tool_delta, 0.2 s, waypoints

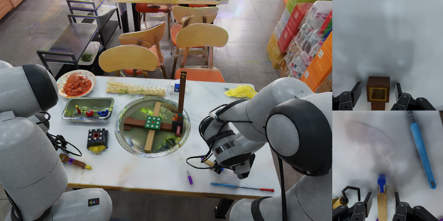R 224 936 435, -22 97 13, -52 -1 -86, 41. L -489 939 471, 24 97 -9, 33 0 94, 62. Camera 952, 0 78 63, 100 0 0

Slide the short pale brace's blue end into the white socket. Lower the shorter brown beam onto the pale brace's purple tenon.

R500500500500500500497 L499501498500500500496
